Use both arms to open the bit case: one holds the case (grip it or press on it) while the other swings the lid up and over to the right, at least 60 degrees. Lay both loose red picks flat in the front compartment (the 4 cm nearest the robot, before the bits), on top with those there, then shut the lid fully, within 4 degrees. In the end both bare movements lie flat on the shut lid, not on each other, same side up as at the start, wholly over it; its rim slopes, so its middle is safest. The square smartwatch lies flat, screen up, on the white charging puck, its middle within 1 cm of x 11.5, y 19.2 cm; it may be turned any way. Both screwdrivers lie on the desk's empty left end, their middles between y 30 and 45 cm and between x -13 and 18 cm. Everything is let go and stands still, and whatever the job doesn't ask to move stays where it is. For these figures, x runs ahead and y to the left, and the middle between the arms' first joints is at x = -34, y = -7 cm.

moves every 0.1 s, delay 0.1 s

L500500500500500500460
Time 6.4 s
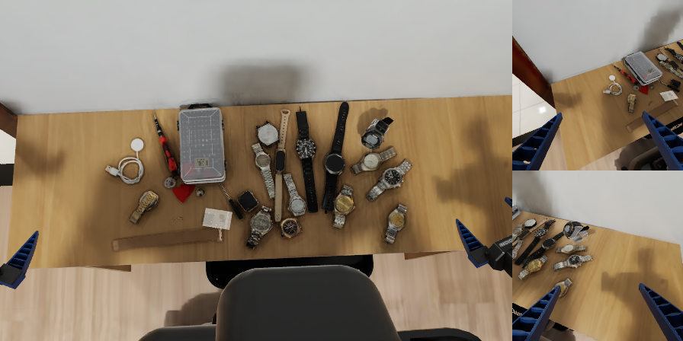C576 R609725286468559575592501539101e596696181 L402697277528559576594499467101e407686176

L500500500500500500460
L500500500500500500460
L500500500500500500460
L500500500500500500466
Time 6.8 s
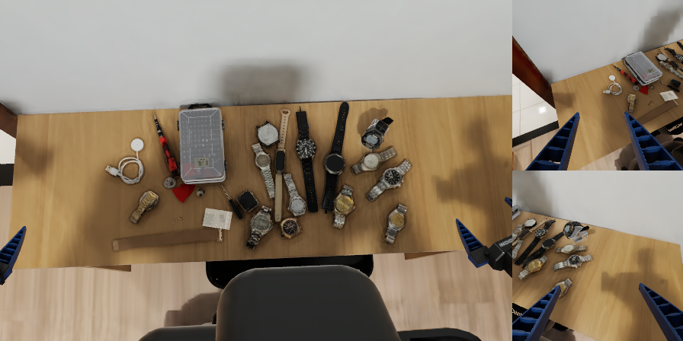C576 R609725286468559575592501539101e596696181 L402697277528559576594499467048e407686176

L500500500500500500482
L500500500500500500495
hold
hold
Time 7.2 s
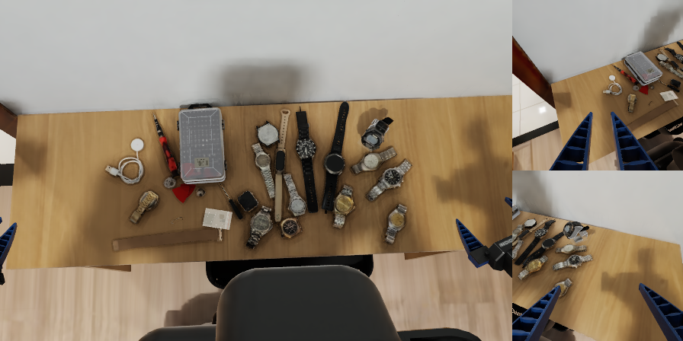C576 R609725286468559575592501539101e596696181 L402697277528559576594499467023e407687176

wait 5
L501501501e500501501
L503503505501503500500e498503505
L507507511502506501500e496507510
L511511517503509502500e494509516
L515514522504512502500e493512521
L519516527505515503500e491513526
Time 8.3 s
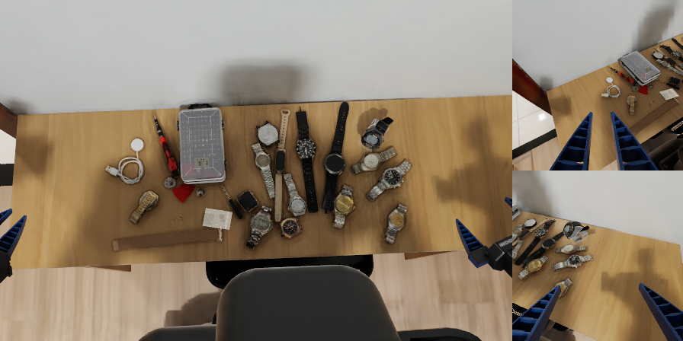C576 R609725286468559575592501539101e596696181 L405700282534557575590502457023e406689180

L525518531505518504500e491513531
L531520533506520505500e491514536
L536522535507522507500e492513539
L540523535507524508500e493511543
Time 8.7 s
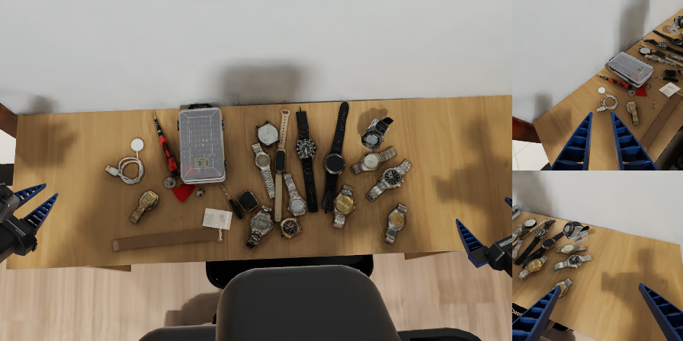C576 R609725286468559575592501539101e596696181 L415708294549554568576513436023e402695193

L544524535507526510500e493509546
L547525533508527512500e495506548
L549526530509528513500e497503548
L549526526509529515500e498500548
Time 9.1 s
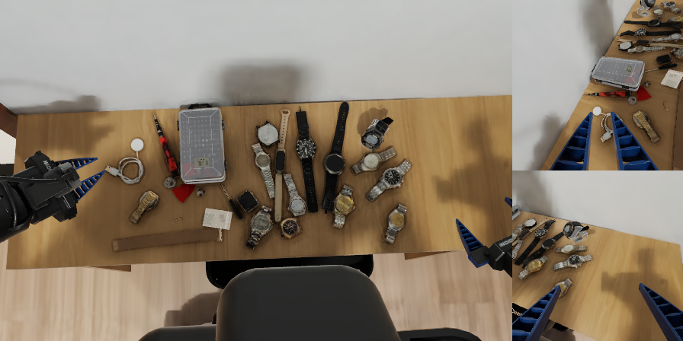C576 R609725286468559575592501539101e596696181 L433718308563557554543532416023e400698211

L546527523509530517500e500496549
L542527520510530518500e501493548
L536528516510530519500e502490544
L529528513510529519500e503488542
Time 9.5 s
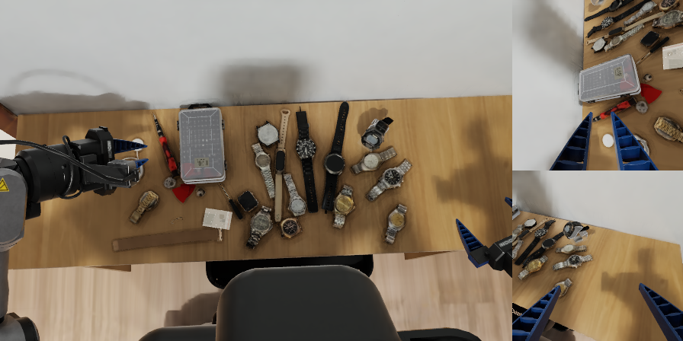C576 R609725286468559575592501539101e596696181 L450730317566567534495549413023e400696230

L521527512509528520500e504486539
L513525510509527520500e505484536
L506523510509526520500e505483532
L499521510508523519500e505483528
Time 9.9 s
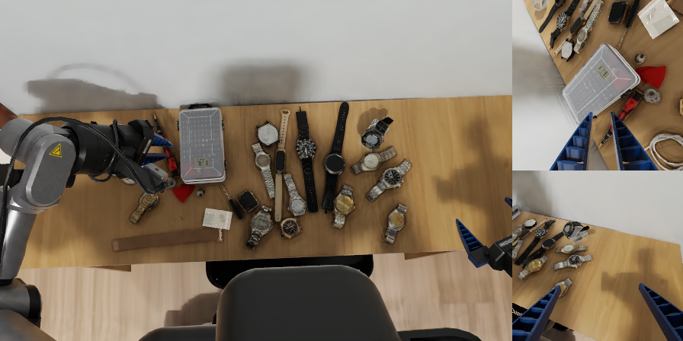C576 R609725286468559575592501539101e596696181 L458741321556581519448552432023e401691245

L494517510507521518500e505483525
L491514509506518516500e504484521
L489511508504515514500e504486517
L489508507503512511500e503488513
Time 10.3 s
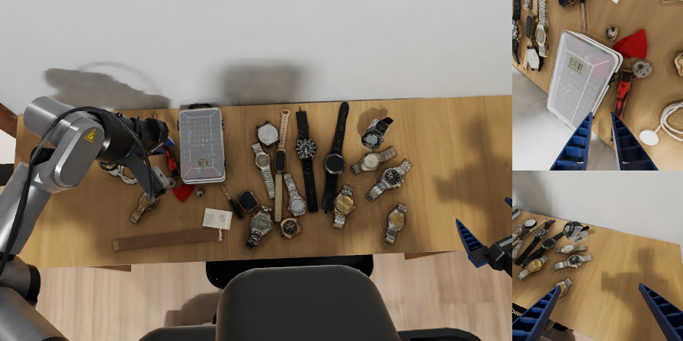C576 R609725286468559575592501539101e596696181 L456748325540591513421542456023e403685254

L491505506503509508500e502491509
L493503504502505505500e501495505
L497501502e501498502
L498500501
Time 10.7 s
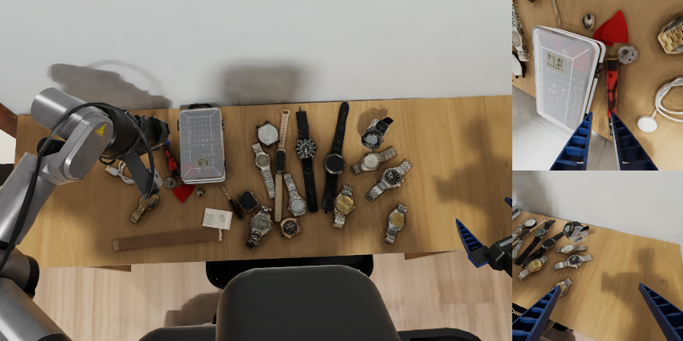C576 R609725286468559575592501539101e596696181 L453749327533594512413535466023e404682257

hold
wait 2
L499513503e505508500
L498537507500498500500e514522499
L501544504499497499500e517526498
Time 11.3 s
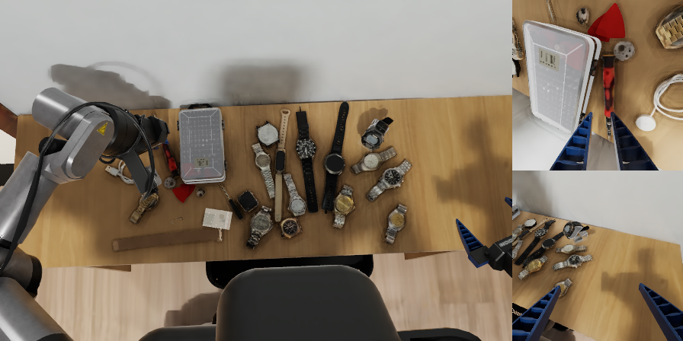C576 R609725286468559575592501539101e596696181 L452753328531594513412534466023e405683257

L501526499e509515498
L502505501
hold
hold
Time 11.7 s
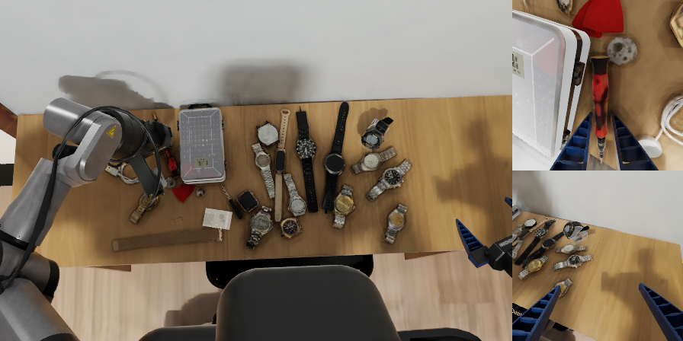C576 R609725286468559575592501539101e596696181 L452762328532594512413534464022e409689257

hold
L501501500500500500486
L501500500500500500486
L500500500500500500492
L500500500500500500492
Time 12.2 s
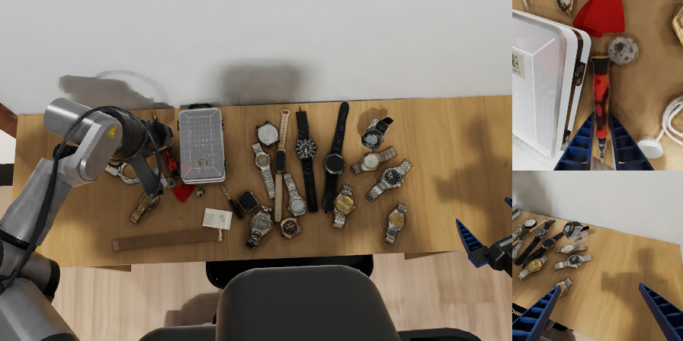C576 R609725286468559575592501539101e596696181 L452762329532594512413534464017e409689257

L500500500500500500492
L500494500
L500488500
L500483501
L500482502e491484503
L500483501e490482503
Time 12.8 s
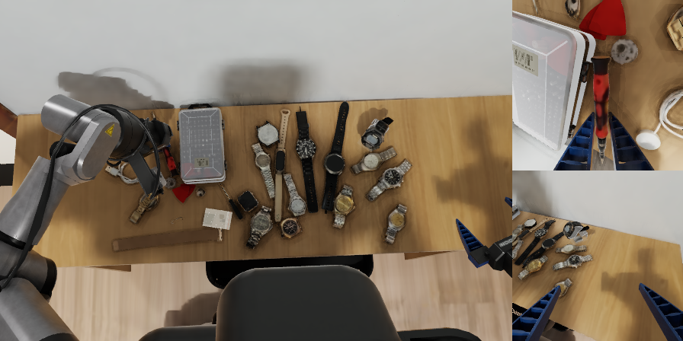C576 R609725286468559575592501539101e596696181 L452758328532594512413534464017e408687257

L499484501
L500484500
L500484500
L500489501e494488501
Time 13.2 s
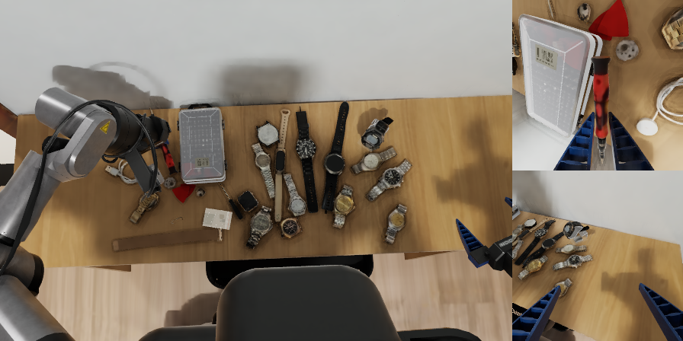C576 R609725286468559575592501539101e596696181 L452752328532594512413534464017e405682258

L500495501e496491501
hold
hold
hold
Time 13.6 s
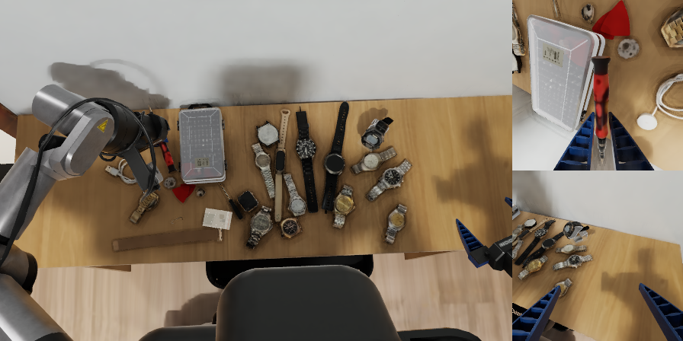C576 R609725286468559575592501539101e596696181 L452750328532594512413534464017e404679258

L493501499500498500490e496497497
L475505498500491500490e486492489
L450511493498481499490e476484478
L428515487497474499490e470476469
L414513483498470501490e469470465
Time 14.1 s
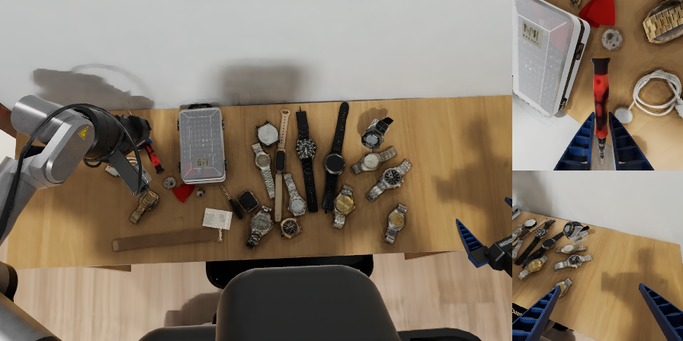C576 R609725286468559575592501539101e596696181 L440752327531593518422536449017e398675253

L408509479499469502490e472466463
L414503477500471502490e478466466
L428500478500476503490e485471473
L455498485500485502490e492481483
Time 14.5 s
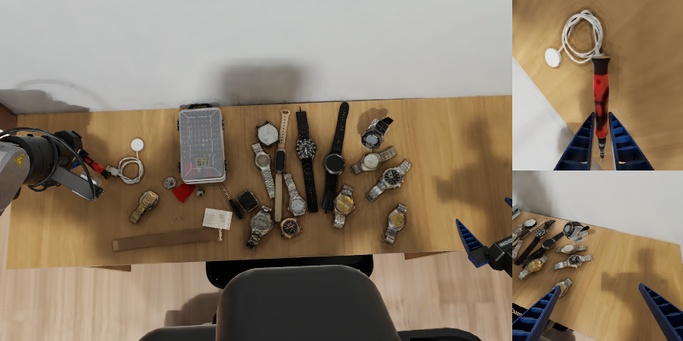C576 R609725286468559575592501539101e596696181 L405755320520594528450534421017e388663240

L483499492500494501490e497492493
L497500498
hold
hold
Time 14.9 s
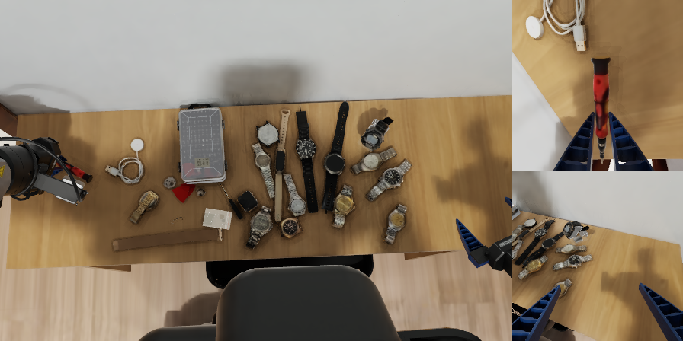C576 R609725286468559575592501539101e596696181 L398754317516594530457534416017e386659237

hold
L499508500e501505501
L499523500e503515503
L500528498e503517504
L501516497e502510502
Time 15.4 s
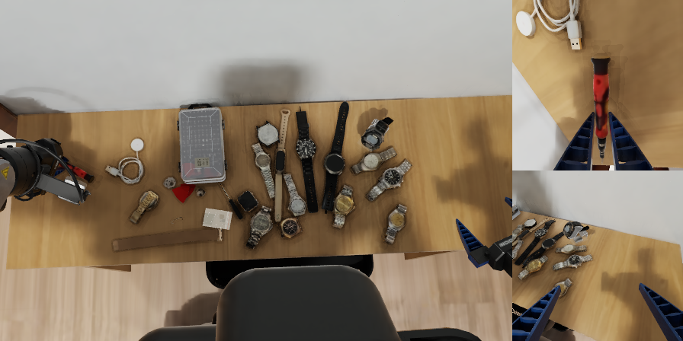C576 R609725286468559575592501539101e596696181 L398759317515594530457534417017e387662237

L499504500
hold
hold
hold
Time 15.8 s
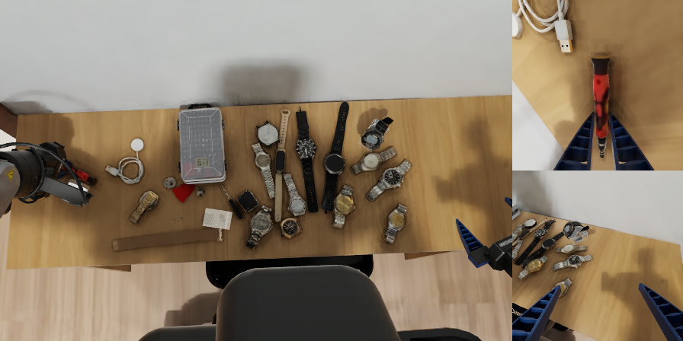C576 R609725286468559575592501539101e596696181 L397762317515594530457534416017e387664238

hold
L500500500500500500514
L500500500500500500509
L500500500500500500506
hold
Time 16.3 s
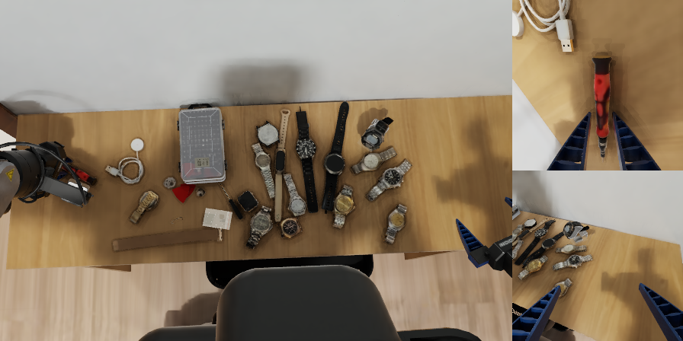C576 R609725286468559575592501539101e596696181 L397762317515594530457534417026e387664238

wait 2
L500494499
L500488499
L500484501
L501482503
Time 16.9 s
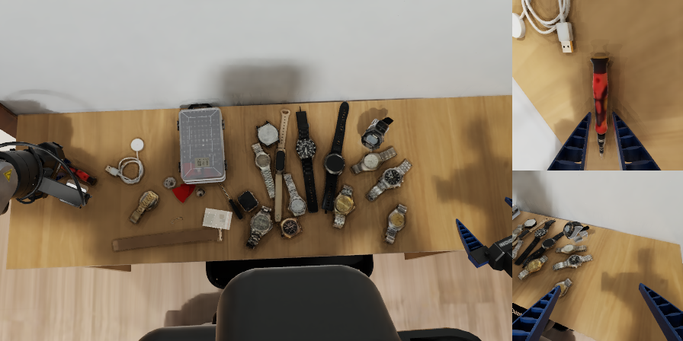C576 R609725286468559575592501539101e596696181 L397760316515594529457533416026e387662237

L501482503501500499491
L500482502501500499491
L500486502501500500494
L501492502
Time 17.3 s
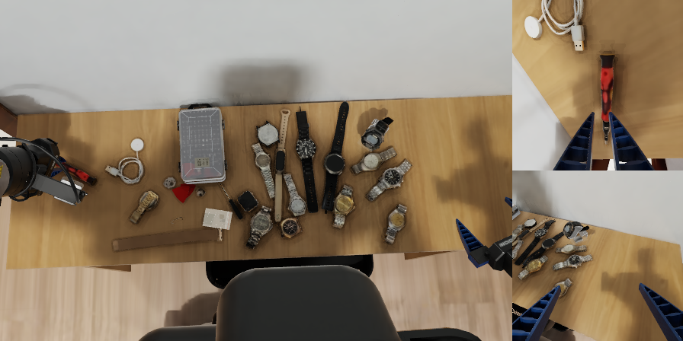C576 R609725286468559575592501539101e596696181 L397754317516594530457534416017e386659236

L501496502
L500497502
L500497502
L500497502
L500497502
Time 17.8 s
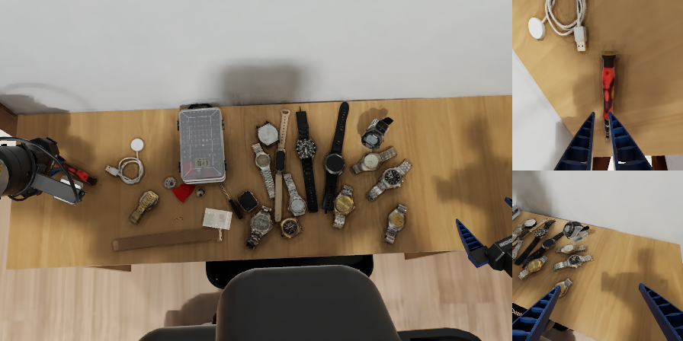C576 R609725286468559575592501539101e596696181 L397753317516594530457534416017e386658236

L500498501
hold
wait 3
L506500501499501499500e501502502
L524502504499502496500e503505508
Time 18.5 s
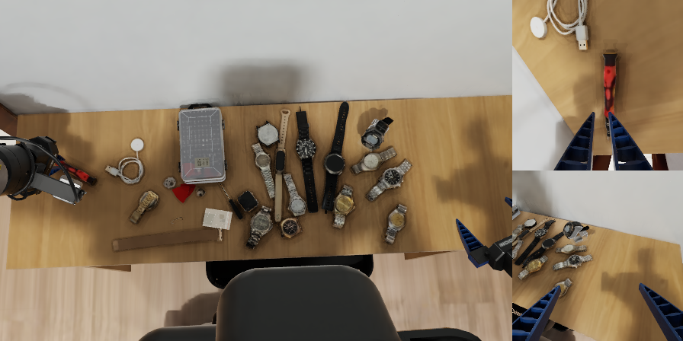C576 R609725286468559575592501539101e596696181 L398752317516594530457534417017e386658237

L549503509498503493500e506509515
L573504508496505491500e510511524
L591500507495509490500e514512531
L603496502494512491500e520510538
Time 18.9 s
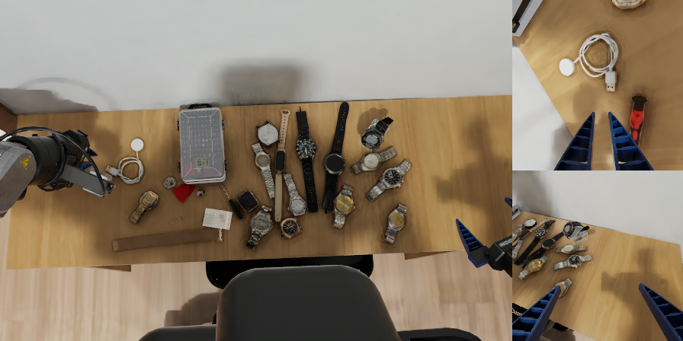C576 R609725286468559575592501539101e596696181 L419753320527593525457535417017e389661243

L611491495493514493500e526506544
L611486485492516496500e532500548
L603483475493518500500e538493548
L590483467494519505500e543486546
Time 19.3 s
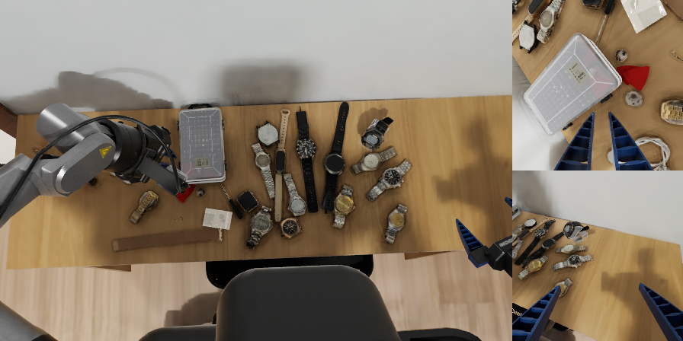C576 R609725286468559575592501539101e596696181 L463749316538592509445530422017e400662260

L573485461496519510500e547480543
L555487461498518513500e549475537
L536491463500516515500e549472530
L520493468502514517500e547471522
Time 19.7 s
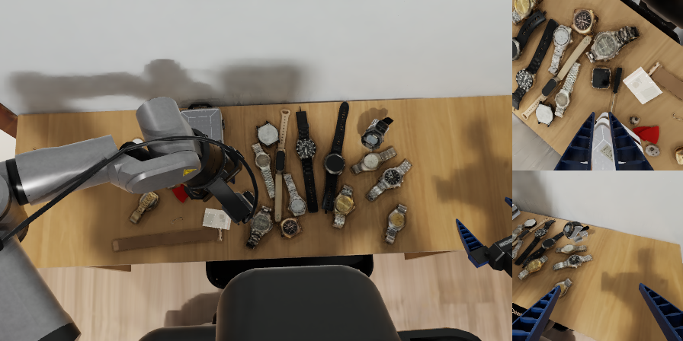C576 R609725286468559575592501539101e596696181 L491743301526597495425517436017e418654276

L508495475504512517500e542472516
L500496483505509514500e535476510
L496498490505506511500e526481505
L496499495503504507500e517489503
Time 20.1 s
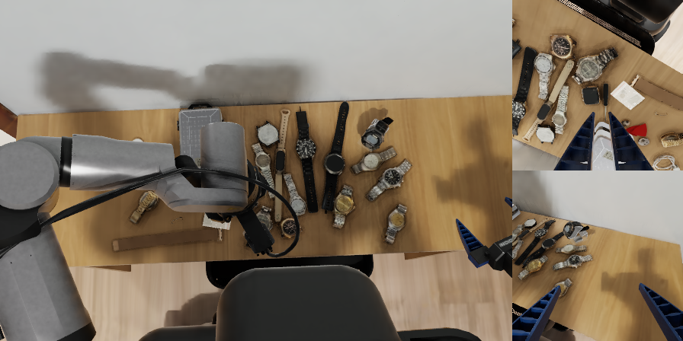C576 R609725286468559575592501539101e596696181 L494741292505600498415503447017e433645283

L497500498501502504500e508496501
L498501500
hold
hold
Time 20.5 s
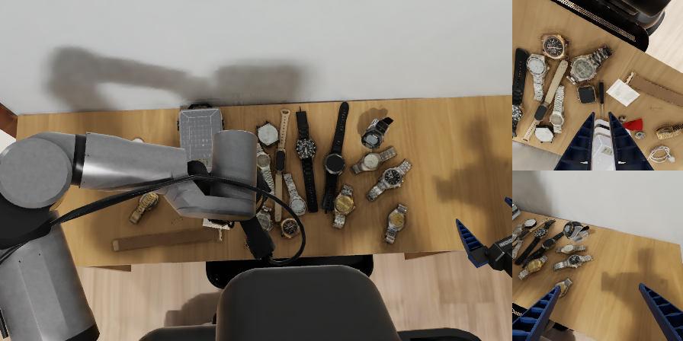C576 R609725286468559575592501539101e596696181 L493740291500600500414500449017e437643283

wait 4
L500514501500499500500e502508502
L501545502500497500500e508527505
L500570498500496500500e513543506
L498561493e511538503
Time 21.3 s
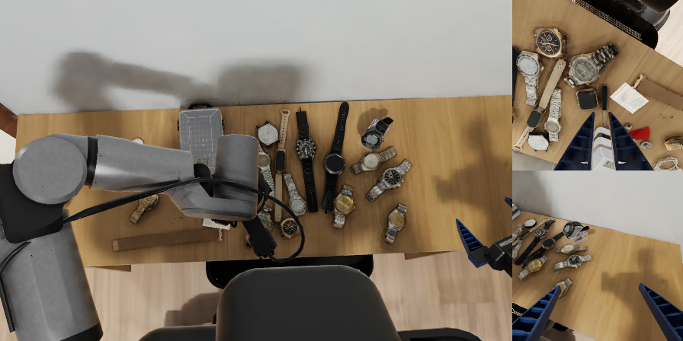C576 R609725286468559575592501539101e596696181 L494752292500600501415501447017e439648284

L498530493e504519501
L500507498
hold
hold
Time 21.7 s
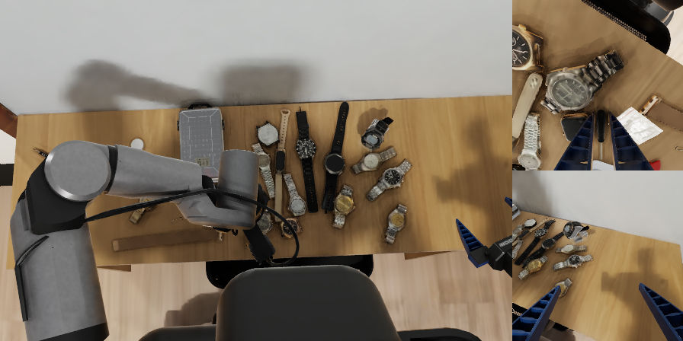C576 R609725286468559575592501539101e596696181 L493763291500600500416499446017e441656285

hold
L500500501500500499489
L500500500500500499489
L500500500500500500495
L501500500500500500495
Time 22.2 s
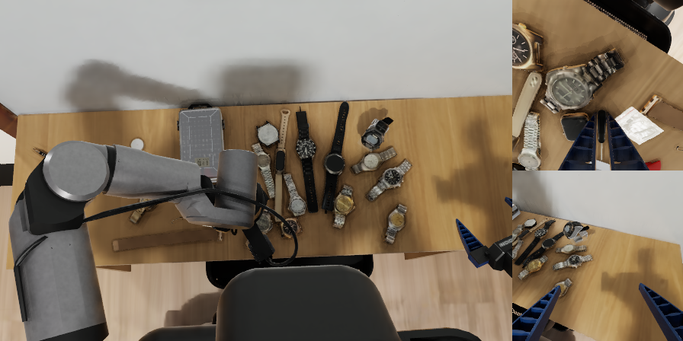C576 R609725286468559575592501539101e596696181 L493763291500600500416500446011e441656285

L501500500500500500495
L500494500
L500488500
L500484501
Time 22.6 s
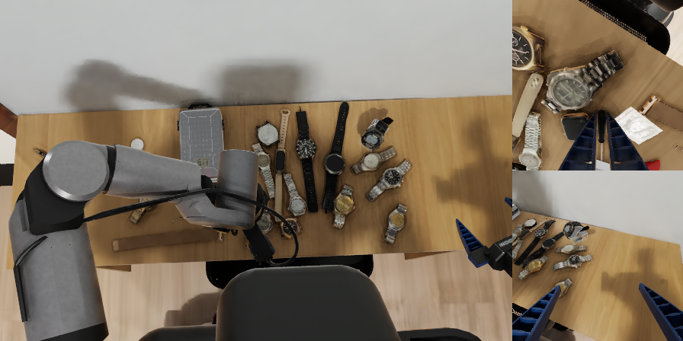C576 R609725286468559575592501539101e596696181 L493762290500600500416500446010e441656285

L500484501
L500484501e494496499
L500485501e494497499
L501486500
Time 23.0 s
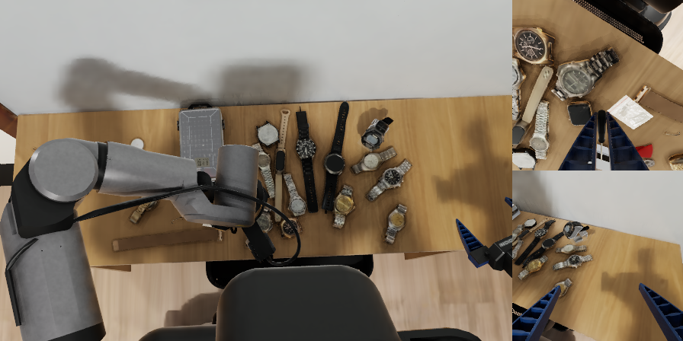C576 R609725286468559575592501539101e596696181 L493756291500600500416500446010e439652285

L500485500
L500484501
L500484501
L500484500
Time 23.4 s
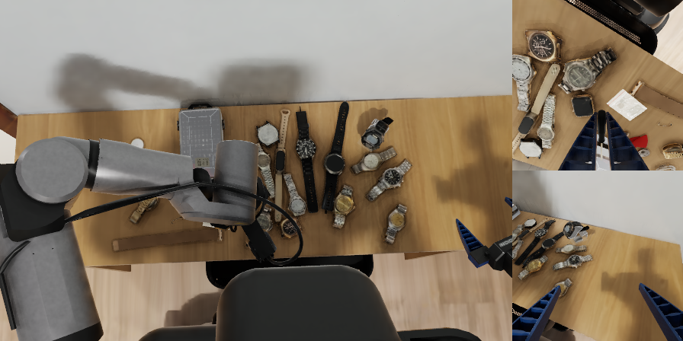C576 R609725286468559575592501539101e596696181 L493750291500600500416500446010e437650284

L500485500
L500492501
L500497501
hold
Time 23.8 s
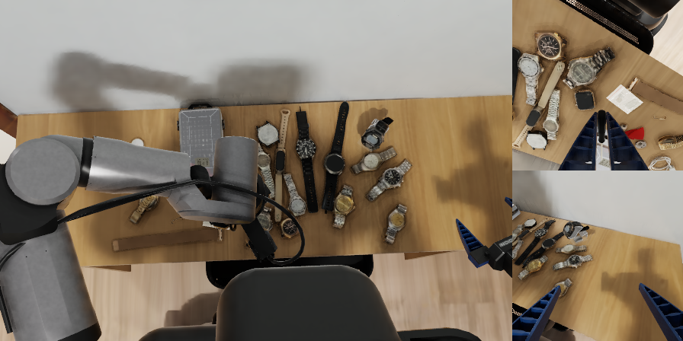C576 R609725286468559575592501539101e596696181 L493746291500600500416500446010e437647284

hold
L496500502500498500490e497499499
L487500506500494500490e487500497
L473502512499488499490e474500493
L459505515498483498490e462501487
